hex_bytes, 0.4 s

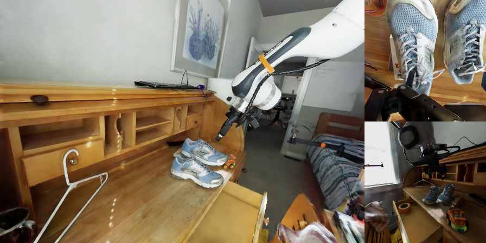R 201 242 683, -39 91 15, -36 0 -93, 88. Camera 592, 2 25 97, 100 -10 0

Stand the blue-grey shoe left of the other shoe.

7EE70A8C27F17947CD001
